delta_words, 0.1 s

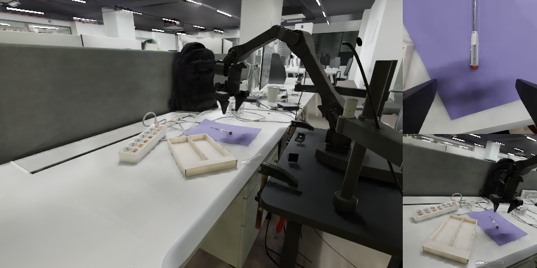R 135 219 934, -6 100 6, 74 0 68, 85. Camera 341, 0 34 94, 100 0 0

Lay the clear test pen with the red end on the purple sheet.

done
